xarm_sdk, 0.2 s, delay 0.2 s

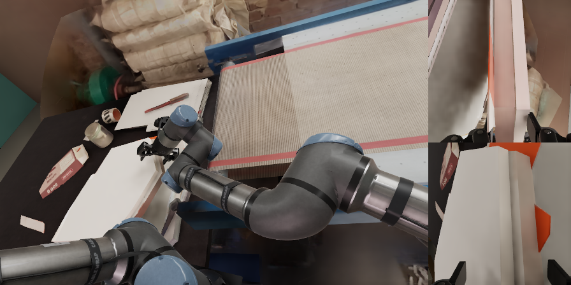R 405 661 215, -17 76 -63, 31 -57 -76, 88. L 103 657 212, 84 53 -13, -1 25 97, 40. Camera -7 5 899, 53 44 -73, 26 -90 -35
right.set_servo_cartesian([404.8, 660.9, 215.2, -129.7, -7.9, 19.1])
right.set_gripper_position(850)
left.set_servo_cartesian([103.0, 656.8, 211.9, 97.5, 12.5, 123.6])
left.set_gripper_position(389)

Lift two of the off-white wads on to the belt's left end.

right.set_servo_cartesian([405.0, 661.5, 213.7, -129.7, -7.8, 19.1])
right.set_gripper_position(312)
left.set_servo_cartesian([103.0, 657.0, 211.9, 97.5, 12.6, 123.7])
left.set_gripper_position(291)
